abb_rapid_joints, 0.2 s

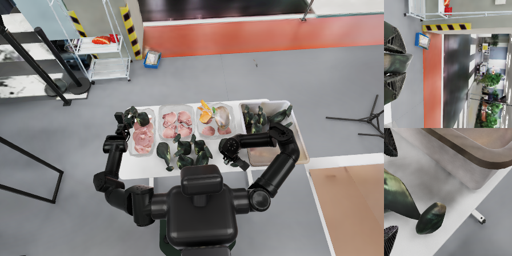R joints 76 -134 -49 -119 53 -45 67, 364 -273 84, 30 -34 -89, -60 66 -46, 95. L joints -33 48 -28 -69 55 9 -6, 707 416 188, 96 -14 -26, -13 -99 8, 27. Camera -132 31 1374, 49 -2 -87, -5 -100 -1
T_ROB_R: MoveAbsJ [76.5,-134.2,-49.4,-118.8,53.0,-45.1,66.9], vmax, fine, tool0;
T_ROB_R: g_MoveTo 94.6;
T_ROB_L: MoveAbsJ [-33.3,47.5,-28.0,-69.3,54.9,9.0,-5.8], vmax, fine, tool0;
T_ROB_L: g_MoveTo 27.0;

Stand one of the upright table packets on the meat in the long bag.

T_ROB_L: MoveAbsJ [-33.6,47.6,-28.2,-69.3,54.7,9.4,-5.7], vmax, fine, tool0;
T_ROB_L: g_MoveTo 57.4;
